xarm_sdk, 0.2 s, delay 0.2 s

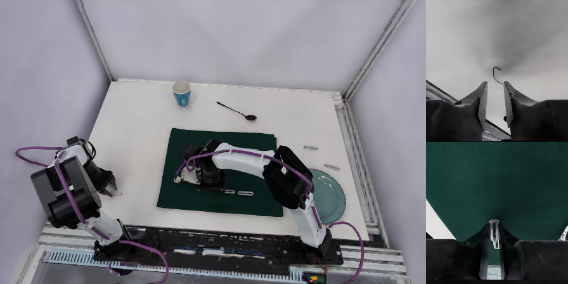R 213 -8 28, -4 -1 -100, 100 -6 -4, 12. L 202 400 28, -1 0 -100, 92 -39 -1, 24. Camera -162 28 930, 55 0 -84, 1 -100 1
right.set_servo_cartesian([213.3, -8.1, 28.2, -177.8, 0.8, 86.3])
right.set_gripper_position(119)
left.set_servo_cartesian([201.5, 399.6, 28.4, -179.6, 0.4, 67.1])
left.set_gripper_position(239)

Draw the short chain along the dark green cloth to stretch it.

right.set_servo_cartesian([221.1, 20.4, 32.0, -179.5, 1.2, 86.0])
right.set_gripper_position(51)
left.set_servo_cartesian([201.7, 399.7, 28.5, -179.6, 0.4, 67.1])
left.set_gripper_position(241)
